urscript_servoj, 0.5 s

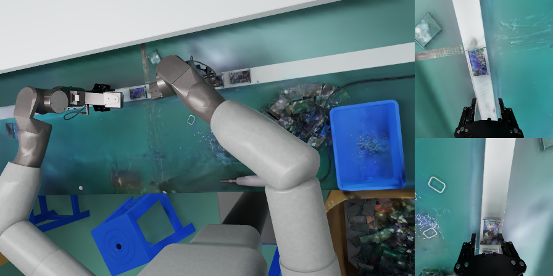R joints 90 -6 -125 -51 50 41 53, 475 33 38, 0 0 -100, 100 5 0, 44. L joints -87 56 105 -71 -5 4 -72, 477 393 65, 1 0 -100, -98 17 0, 46. Camera 384 -231 895, -8 33 -94, -11 -94 -32
servoj([1.5671, -0.1055, -2.1863, -0.8975, 0.8683, 0.7139, 0.9200]) # right
rq_move(96) # right
servoj([-1.5097, 0.9751, 1.8384, -1.2473, -0.0819, 0.0724, -1.2504]) # left
rq_move(89) # left

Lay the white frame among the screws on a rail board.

servoj([1.6742, 0.0981, -2.1446, -1.5326, 0.6423, 0.6497, 0.8493]) # right
rq_move(112) # right
rq_move(88) # left
